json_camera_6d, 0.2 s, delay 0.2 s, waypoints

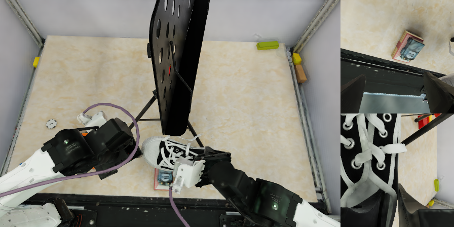R 103 110 688, -47 -38 80, 17 -92 -34, 11. L -129 134 708, 14 9 99, 84 -53 -8, 82. Camera 884, 1 -42 -91
{"right": {"position": [0.103, 0.110, 0.688], "rotation": [-0.868, 0.021, -0.496, 0.172, -0.924, -0.341], "gripper": 0.011}, "left": {"position": [-0.129, 0.134, 0.708], "rotation": [-0.520, -0.841, 0.149, 0.842, -0.534, -0.077], "gripper": 0.082}}

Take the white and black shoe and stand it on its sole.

{"right": {"position": [0.033, 0.114, 0.677], "rotation": [-0.903, -0.156, -0.400, 0.342, -0.825, -0.451], "gripper": 0.000}, "left": {"position": [-0.131, 0.089, 0.632], "rotation": [-0.664, -0.636, 0.394, 0.607, -0.766, -0.212], "gripper": 0.083}}
